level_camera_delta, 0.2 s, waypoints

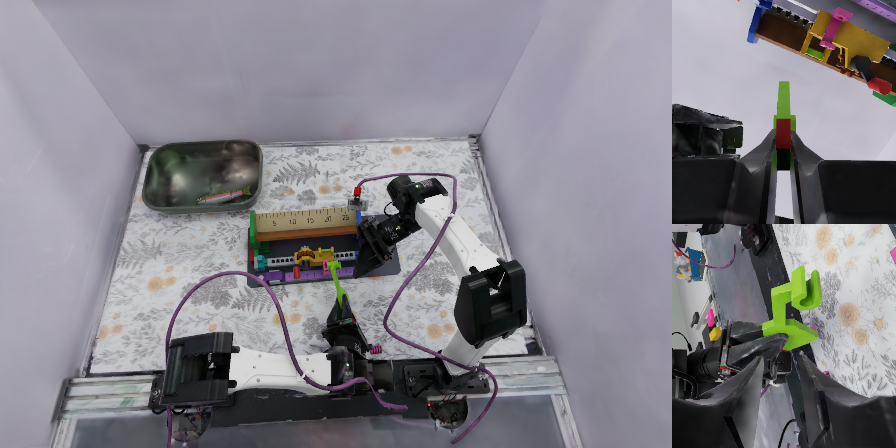R 55 766 305, -81 49 -31, 26 79 56, 33. L 21 817 244, 6 45 89, -92 38 -13, 8. Camera 966, 1 88 48, 100 -1 0

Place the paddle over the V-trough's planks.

R503508501501499501515 L489496502499491488492
